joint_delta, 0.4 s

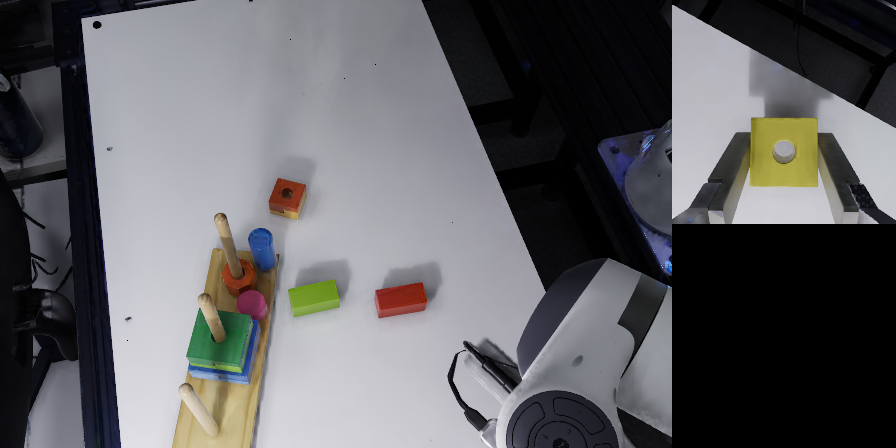R joints 7 15 30 -138 -6 128 -122, 299 243 44, -33 -22 -92, -50 87 -2, 50. Camera 575 371 815, -12 -47 -87, -97 24 0

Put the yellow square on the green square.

R441443484548557411460459
